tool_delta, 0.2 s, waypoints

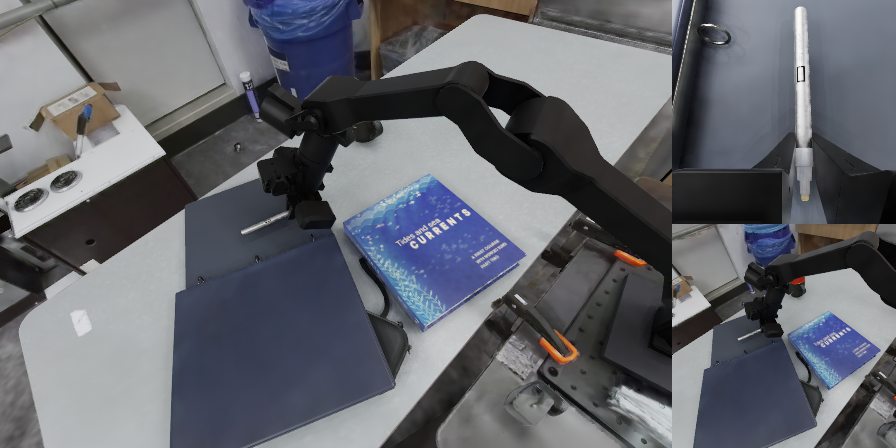R -150 466 380, -49 86 -14, -36 -5 93, 7. Camera 516, -11 80 59, 99 14 0

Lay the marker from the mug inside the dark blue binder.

R498500505501500501494
